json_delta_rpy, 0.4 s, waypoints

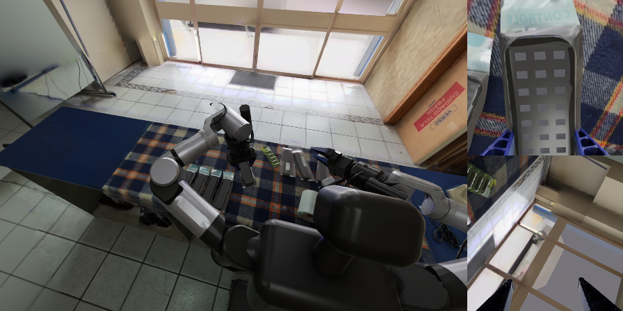R 425 -14 226, 57 75 -33, -12 47 87, 55. L 353 256 125, 11 -16 -98, 39 -90 19, 47. Camera -103 195 800, 60 15 -79, 24 -97 0

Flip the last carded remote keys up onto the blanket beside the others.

{"right": {"position": {"x": -2.7, "y": -23.8, "z": 1.8}, "rotation": {"roll": -0.1, "pitch": 0.3, "yaw": -0.2}, "grip": 0.54}, "left": {"position": {"x": -77.4, "y": 8.5, "z": -59.1}, "rotation": {"roll": 11.4, "pitch": -1.2, "yaw": -20.9}, "grip": 0.02}}
